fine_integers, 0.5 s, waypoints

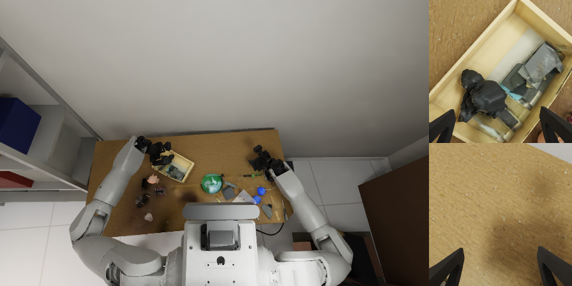R 546 -240 88, 55 39 -73, 57 -82 -1, 71. L 553 287 109, -2 -43 -90, -98 -16 10, 83. Camera 67 21 1315, 43 -2 -90, -3 -100 1
54596,-24000,8753,-26069,-8191,-10157,7123,55311,28694,10851,21226,-17673,3745,8270

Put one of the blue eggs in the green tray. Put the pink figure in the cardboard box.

52982,-20266,9157,-22584,-15346,-6924,7176,51183,31722,11497,22232,-16566,4592,8187
